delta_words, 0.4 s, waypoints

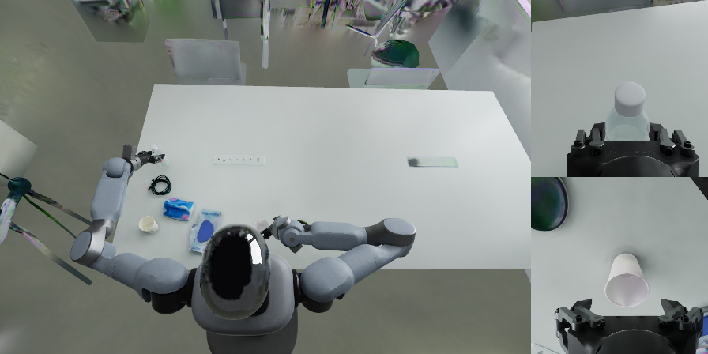R 23 1147 315, -30 89 34, -74 0 -67, 94. L -540 1153 706, 22 70 68, 95 0 -31, 56. Camera 1274, 2 90 45, 100 -2 0

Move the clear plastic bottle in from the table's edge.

R right 0 open 1 L down 21 tipaway 0 close 5
